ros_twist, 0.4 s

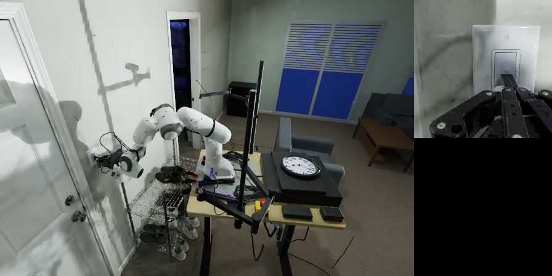R 786 110 174, 97 -19 11, -19 -98 0, 0. Camera -85 1192 1012, 9 -86 -50, -99 -11 1

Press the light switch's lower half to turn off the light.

twist: {linear: {x: -0.003, y: 0.001, z: -0.001}, angular: {x: 0.00, y: 0.00, z: 0.00}}
gripper: {position: 0.000}
